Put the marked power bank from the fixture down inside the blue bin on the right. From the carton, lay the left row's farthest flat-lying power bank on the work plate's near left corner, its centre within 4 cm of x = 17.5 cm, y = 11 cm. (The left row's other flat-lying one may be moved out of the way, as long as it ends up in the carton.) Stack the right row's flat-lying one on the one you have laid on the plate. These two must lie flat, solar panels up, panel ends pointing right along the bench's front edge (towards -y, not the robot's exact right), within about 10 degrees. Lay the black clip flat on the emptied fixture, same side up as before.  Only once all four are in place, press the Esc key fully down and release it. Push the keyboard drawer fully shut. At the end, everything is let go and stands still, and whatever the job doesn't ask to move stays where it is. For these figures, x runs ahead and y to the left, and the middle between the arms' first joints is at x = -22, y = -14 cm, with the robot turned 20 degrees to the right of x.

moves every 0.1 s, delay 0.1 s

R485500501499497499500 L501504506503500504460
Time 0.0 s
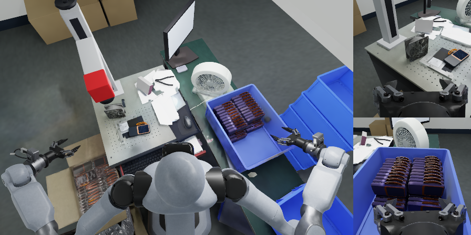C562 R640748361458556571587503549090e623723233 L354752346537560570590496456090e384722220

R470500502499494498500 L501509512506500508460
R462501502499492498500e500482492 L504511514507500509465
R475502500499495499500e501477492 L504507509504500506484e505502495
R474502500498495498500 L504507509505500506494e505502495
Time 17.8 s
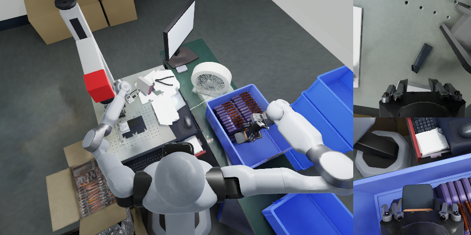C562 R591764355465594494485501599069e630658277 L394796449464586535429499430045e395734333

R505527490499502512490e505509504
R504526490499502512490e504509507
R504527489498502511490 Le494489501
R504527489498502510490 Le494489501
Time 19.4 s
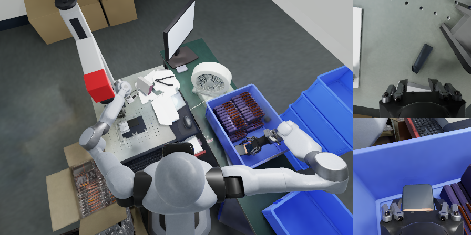C562 R596788345436576491488502599069e637675281 L394796449464586535429499430045e392728333

R498500501 Le497493500
R497499502 Le497493500
R497499502 L498499500
R498499502
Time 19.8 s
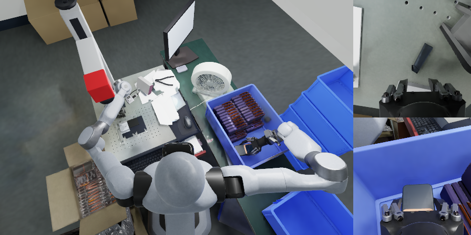C562 R597789345435575491489502599069e637676281 L394796449464586535429499430045e392727334

R498498502
R499499501
hold
hold
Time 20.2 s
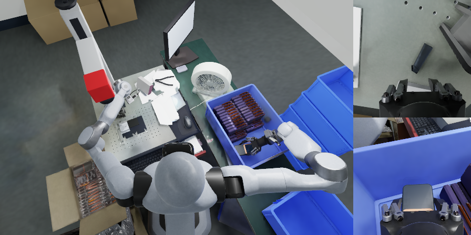C562 R596789345434575491489502599069e637676281 L394796449464586535429499430045e392727334

hold
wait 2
R499514501500500501490 L503503497498500498500
R499526501 L506506494496500497500
R499529499 L505506494496500497500
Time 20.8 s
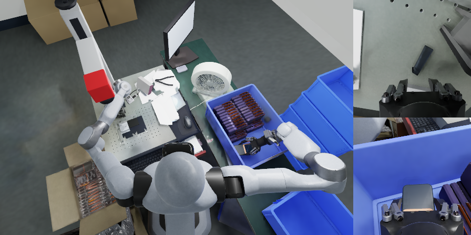C562 R596792345434574492489501599069e638679281 L395797448466588534429499430045e392727334

R501522500 L506505496496500497500
R502518500 L504504496496500497500
R502515499 L504503497497500498500e500492503
R502513499 L502502498498500498500e498491503
